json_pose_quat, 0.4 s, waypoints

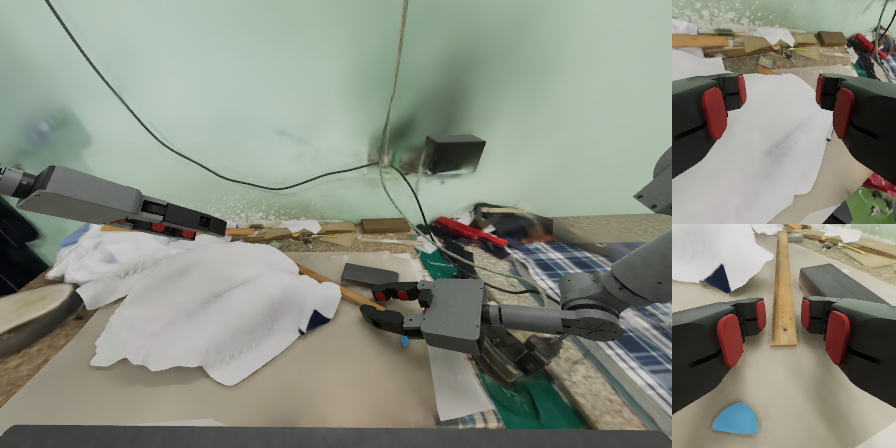R 553 -105 24, 45 75 -48, 86 -52 -1, 61. L 610 350 247, 53 -48 -70, -36 -87 34, 106. Base. Camera 131 -1 608, 82 1 -58, 1 -100 0
{"right": {"position": [0.553, -0.105, 0.024], "rotation": [0.253, -0.750, -0.422, -0.442], "gripper": 0.061}, "left": {"position": [0.610, 0.350, 0.247], "rotation": [0.224, 0.914, -0.118, 0.317], "gripper": 0.106}, "base": [0.000, 0.000, 0.000]}

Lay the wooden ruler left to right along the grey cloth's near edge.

{"right": {"position": [0.567, -0.079, 0.024], "rotation": [0.250, -0.753, -0.422, -0.438], "gripper": 0.055}, "left": {"position": [0.609, 0.350, 0.246]}, "base": [0.000, 0.000, 0.002]}
